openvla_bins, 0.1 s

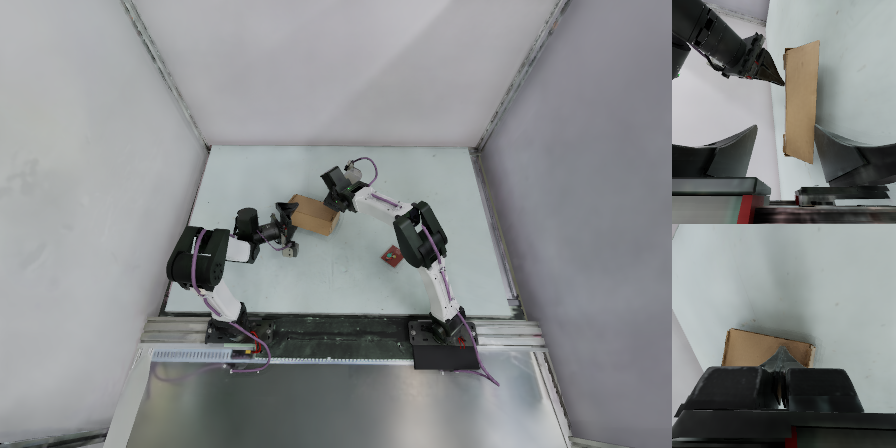R -21 -74 1101, -17 -14 98, 87 45 22, 0. L -137 -24 1047, 85 -27 45, -9 76 64, 88. Camera 985, -1 -50 -87

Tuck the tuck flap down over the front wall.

128 129 127 129 128 128 0 128 128 127 128 128 128 254
